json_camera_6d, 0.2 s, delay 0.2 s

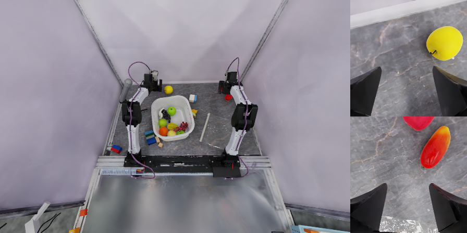R 401 -194 1040, 17 -16 97, 98 9 -16, 72. L -163 -254 1120, 22 -38 90, 97 18 -15, 84. Camera 957, -3 -49 -87
{"right": {"position": [0.401, -0.194, 1.040], "rotation": [0.064, -0.982, -0.177, 0.983, 0.093, -0.158], "gripper": 0.072}, "left": {"position": [-0.163, -0.254, 1.120], "rotation": [0.106, -0.906, -0.409, 0.971, 0.184, -0.155], "gripper": 0.084}}

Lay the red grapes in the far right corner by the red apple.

{"right": {"position": [0.340, -0.179, 1.003], "rotation": [-0.172, -0.975, -0.140, 0.985, -0.166, -0.048], "gripper": 0.072}, "left": {"position": [-0.163, -0.254, 1.120], "rotation": [0.108, -0.907, -0.407, 0.970, 0.185, -0.155], "gripper": 0.084}}
